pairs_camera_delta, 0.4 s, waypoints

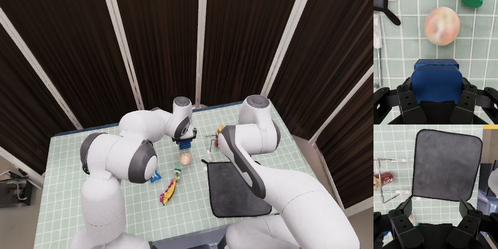R 216 120 962, 0 58 81, 16 80 -58, 75. L -15 90 1250, 1 58 82, -98 18 -11, 60. Camera 1160, -1 -57 -82

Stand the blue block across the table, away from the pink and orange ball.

R: position x=-120 y=+14 z=+60 rotation rx=-6.8 ry=-19.9 rz=-22.4 | L: position x=-171 y=+8 z=-52 rotation rx=+0.5 ry=-2.9 rz=-3.8 grip=-40
